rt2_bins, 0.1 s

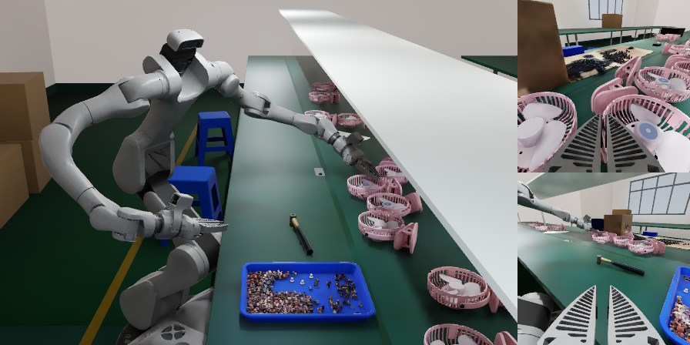R 298 -185 121, 26 91 -32, 96 -27 0, 19. L 496 640 73, 87 -16 -47, -18 -98 1, 5. Base. Camera 1231 -1355 847, -53 78 -34, 83 56 0

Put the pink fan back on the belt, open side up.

0 128 128 128 128 128 128 211 128 128 128 128 128 128 255 128 128 128
